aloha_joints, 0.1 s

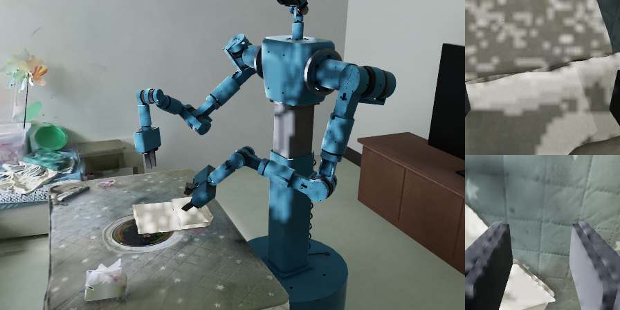R joints 142 -86 60 72 37 -112 -94, 519 -321 137, -1 15 -99, -79 -61 -8, 29. L joints -101 -95 146 -94 -7 57 -34, 496 -11 89, 39 -62 -68, -49 -76 42, 71. Torso joints 201. Base. Camera 1179 1500 877, -48 -81 -34, -86 51 0
[-1.771, -1.652, 2.548, -1.642, -0.131, 0.995, -0.602, 0.98, 2.481, -1.506, 1.044, 1.256, 0.647, -1.957, -1.637, 0.40, 0.201, 0.000, 0.000, 0.000]

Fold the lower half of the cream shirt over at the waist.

[-1.834, -1.580, 2.530, -1.547, -0.322, 0.808, -0.437, 1.00, 2.504, -1.564, 1.125, 1.081, 0.636, -1.806, -1.501, 0.40, 0.201, 0.000, 0.000, 0.000]
